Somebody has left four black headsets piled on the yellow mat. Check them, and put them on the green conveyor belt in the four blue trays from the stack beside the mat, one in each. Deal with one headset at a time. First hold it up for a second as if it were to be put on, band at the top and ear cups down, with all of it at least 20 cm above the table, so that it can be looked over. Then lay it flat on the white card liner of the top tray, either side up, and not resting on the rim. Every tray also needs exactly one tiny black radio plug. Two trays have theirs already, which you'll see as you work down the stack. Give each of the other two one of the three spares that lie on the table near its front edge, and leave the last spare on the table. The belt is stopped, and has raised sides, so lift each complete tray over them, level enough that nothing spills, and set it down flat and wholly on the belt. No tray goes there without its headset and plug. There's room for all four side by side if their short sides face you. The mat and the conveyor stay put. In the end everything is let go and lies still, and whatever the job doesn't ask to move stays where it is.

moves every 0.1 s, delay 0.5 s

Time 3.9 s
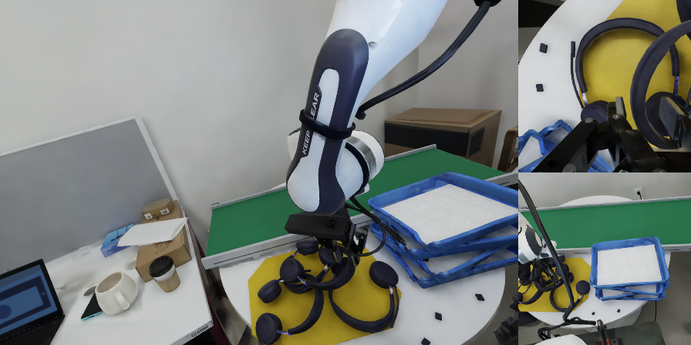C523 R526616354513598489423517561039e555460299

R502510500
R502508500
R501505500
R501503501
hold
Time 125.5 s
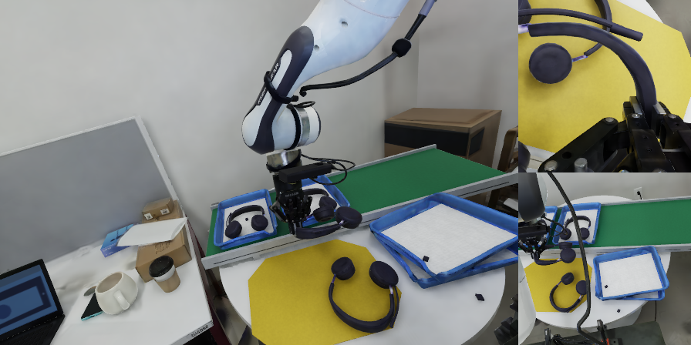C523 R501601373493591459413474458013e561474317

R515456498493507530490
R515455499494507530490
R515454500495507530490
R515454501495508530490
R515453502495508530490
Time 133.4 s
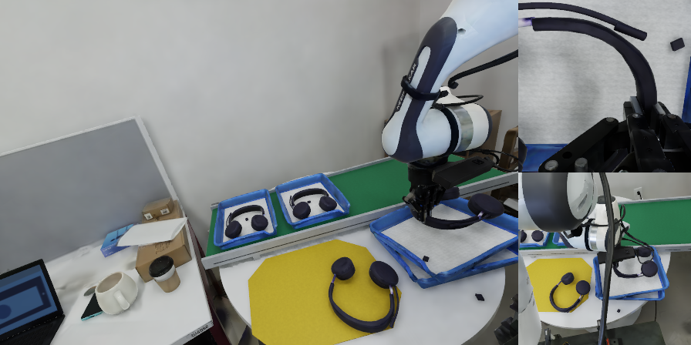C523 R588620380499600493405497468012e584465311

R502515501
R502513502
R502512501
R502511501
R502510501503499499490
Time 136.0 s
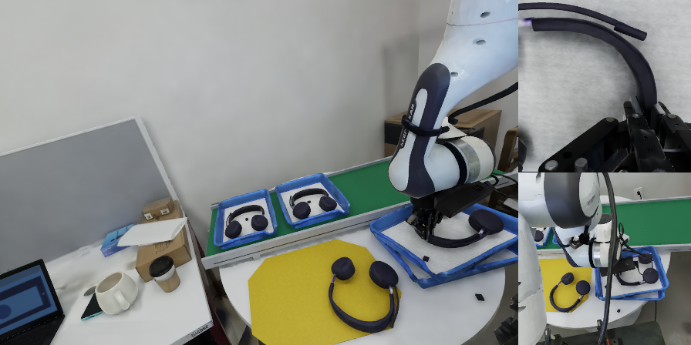C523 R589634379503600497406502466012e583474320

R505451503499500502500
R511444504498501504500
R524455506497501507500
R535469508496500510500
R534484508496499511500
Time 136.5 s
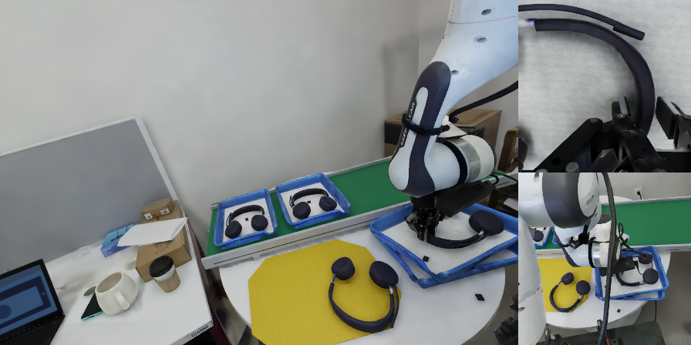C523 R589633379504600497406502466033e583472319

R536496512496499512500
R536503516496499513500
R535507520496499514500
R538510524496499515500
R539513526496499516500
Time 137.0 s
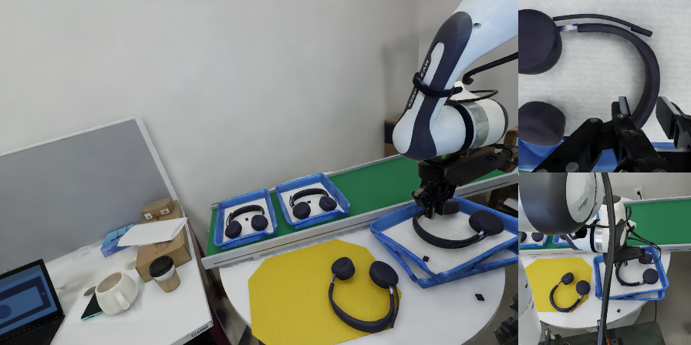C523 R596616381500600495405498469033e587464309

R540514528497499516500
R540515529497499516500
R540515530497499517500
R537514530498500516500
R526514527499499514500
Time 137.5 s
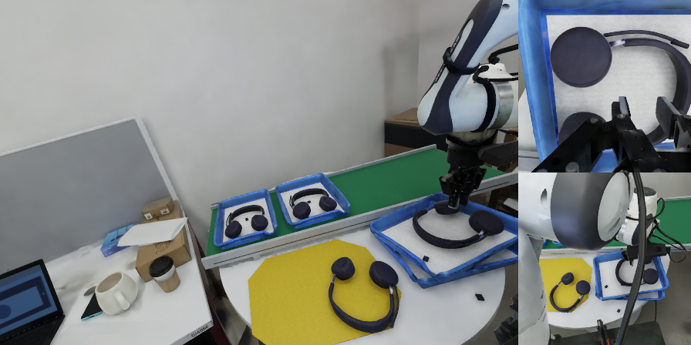C523 R612614382488599490405486471033e597466309

R522513525500499513500
R517512523501499512500
R515510522501499511500
R514509521501499511500
R512509519501499510500
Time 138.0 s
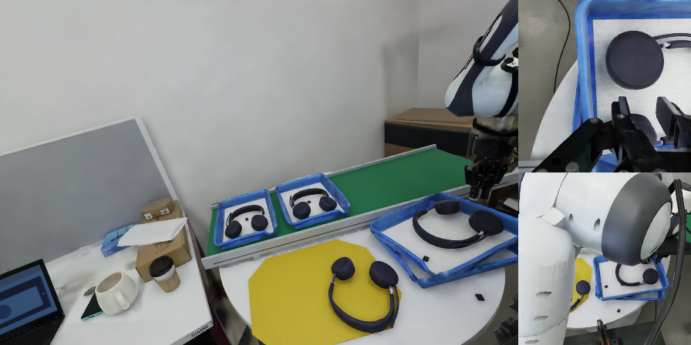C523 R629615387475596485408472474033e608475314

R510509518502499509500
R508509517502499509500
R506508515502499509500
R506508515502499509500
R506508515503499508500
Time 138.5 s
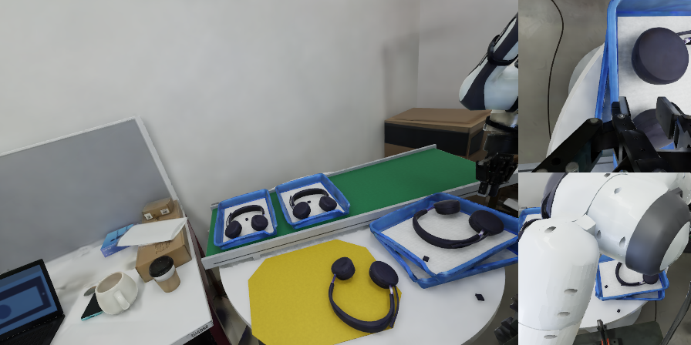C523 R637616390468593482410464476033e615482316

R504508514503499508500
R501507512503499507500
R499507511503499507500
R497506511503499506500
R497506510503499506500
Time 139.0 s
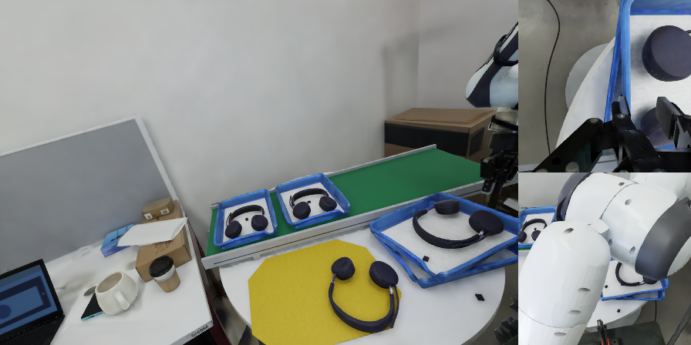C523 R640617392465592481411461476033e618487318

R497506510503499506500
R499505509503499505500
R501504506502500503500
R501502504
hold
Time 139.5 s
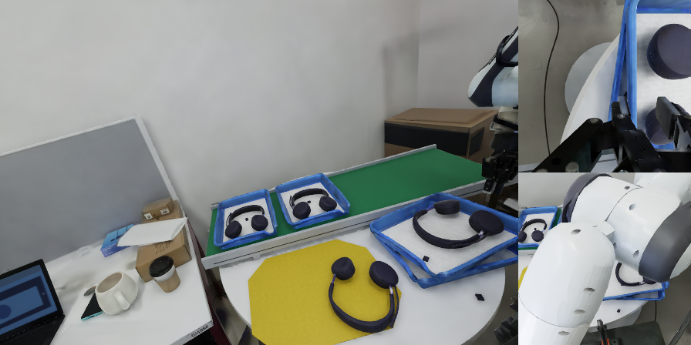C523 R642618393463591481412460476033e619489319

R499498501
R499498500
R499498499
R500499498
R500499498
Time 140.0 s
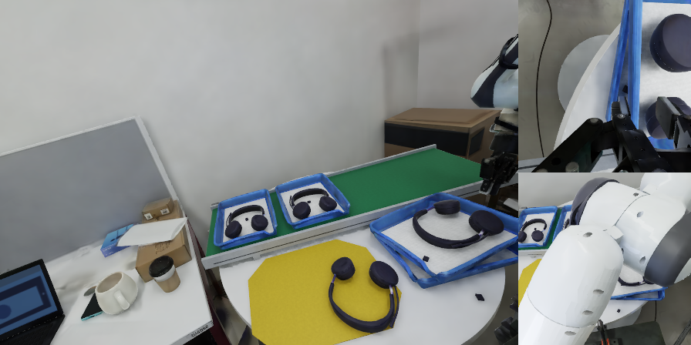C523 R641619395459590483414456475033e621492319

R500499498
R500499498
R500499498
R500499498
R494511497500499500500
R489520496500498500500
R486527496500497500500
R489525499
R492526501502498499500
R495524501502498498500
R497522501503499498500
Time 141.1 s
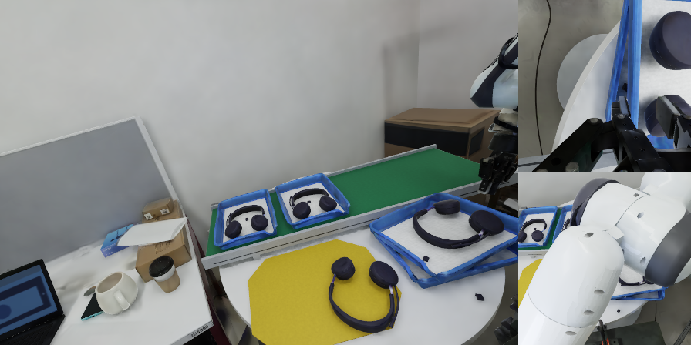C523 R640620395458589483414455475033e621492319

R498520501503499498500
R498518501503499499500
R498517501503499499500
R498516502
R497516503503499499500
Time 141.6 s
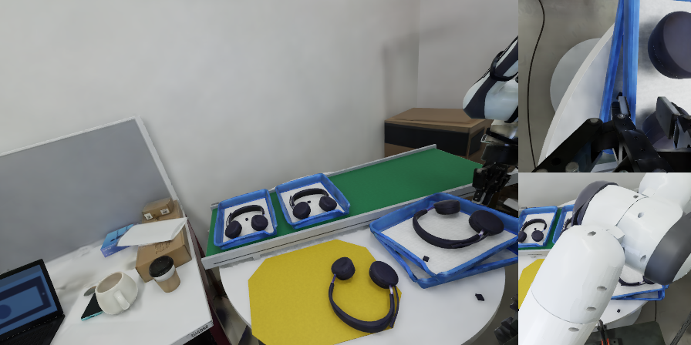C523 R636626394458589481415454474033e620494321

R497515503
R498512504
R499510504
R500508504
R501507504
